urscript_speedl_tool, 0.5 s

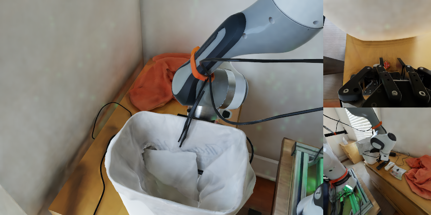R 83 697 433, -19 86 -48, -93 -1 36, 35. Camera 744, 0 71 70, 100 0 0

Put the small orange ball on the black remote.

speedl(in_tool([-0.019, -0.002, 0.032, 0.00, 0.00, 0.00]), a=5)
rq_move(153)
